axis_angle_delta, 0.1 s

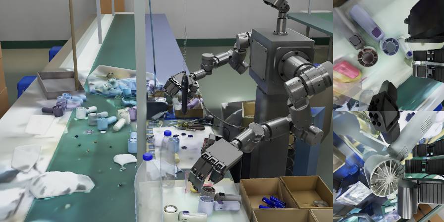R 439 -296 145, 31 -5 -95, -90 -33 -27, 27, tips -59 -70 134, -69 -114 135, -35 -108 115, -6 -90 64. L 407 494 137, 41 -38 -83, 34 91 -25, 47, tips -57 81 129, -64 135 124, -42 160 129, -11 105 33. Camera 598 1772 865, -5 -94 -35, -100 6 0

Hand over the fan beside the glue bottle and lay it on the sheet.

right position: -3.0 -0.1 2.0; rotation: -0.09 -0.71 0.70 10.2; gripper: 0.0; thumb: 0.1 0.0 0.0; index: 0.0 0.0 0.0; middle: 0.0 0.0 0.0; ring: 0.0 0.0 0.0
left position: -1.7 -4.8 2.2; rotation: -0.07 -0.48 -0.87 14.4; gripper: 5.0; thumb: 0.0 0.1 -0.1; index: 0.0 0.0 0.0; middle: 0.0 0.0 0.0; ring: 0.0 0.0 0.0
